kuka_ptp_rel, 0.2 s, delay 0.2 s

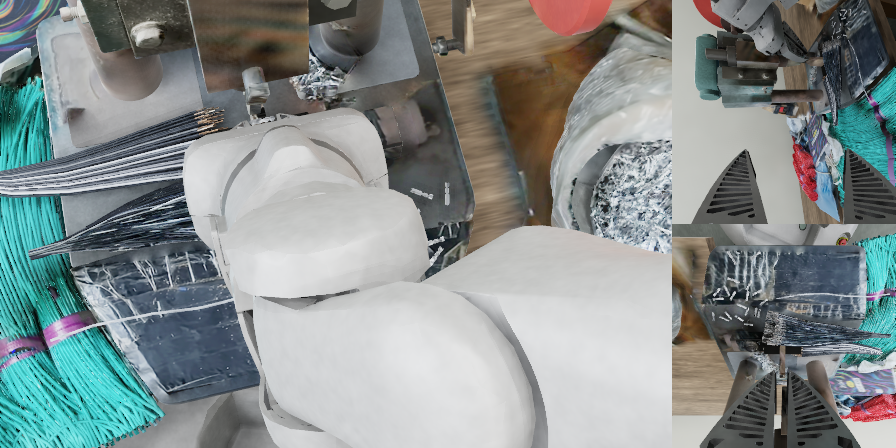R joints 29 -9 -137 -107 -27 -8 38, 574 61 110, 54 18 -82, -32 95 0, 14. L joints 152 -16 -15 -163 81 -20 -25, 368 265 226, 94 0 -35, -35 1 -94, 119. Camera 301 -3 803, 30 2 -95, 10 -99 1

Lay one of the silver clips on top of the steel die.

R: PTP_REL {A1 -0.37, A2 0.29, A3 -0.03, A4 0.67, A5 -0.03, A6 0.17, A7 -0.15}
R: GRIP(11.9)
